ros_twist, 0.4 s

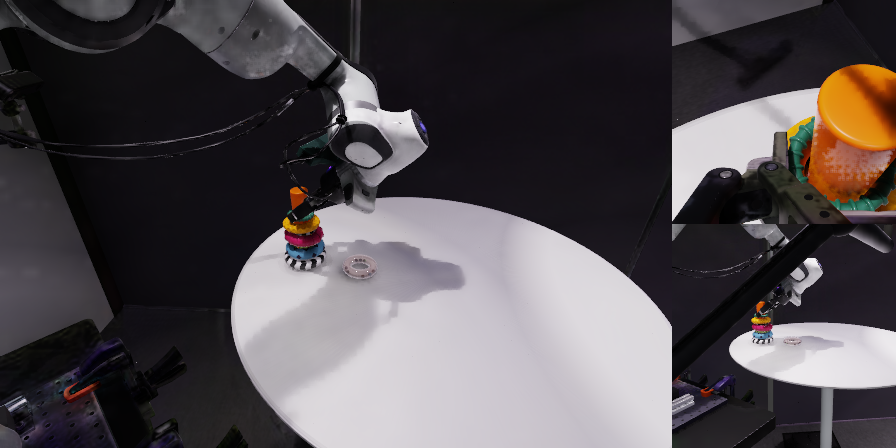R 625 107 136, -26 72 -64, 94 33 -1, 63. Camera 180 -472 501, 61 63 -48, 71 -70 -1

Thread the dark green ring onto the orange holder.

twist: {linear: {x: 0.000, y: -0.002, z: -0.002}, angular: {x: 0.01, y: 0.00, z: 0.01}}
gripper: {position: 0.078}
